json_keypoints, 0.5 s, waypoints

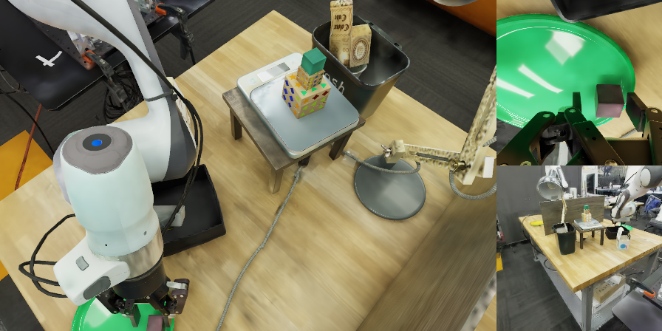R 726 -413 31, 29 -35 -89, 75 66 -1, 49. Camera 852 -312 618, -30 34 -89, 75 66 0
{"arm": {"points": [691.3, -371.3, 137.9, 700.5, -436.4, 31.7, 752.4, -390.5, 30.7]}}

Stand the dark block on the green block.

{"arm": {"points": [695.6, -371.3, 139.3, 720.2, -422.3, 32.4, 742.4, -402.6, 32.2]}}
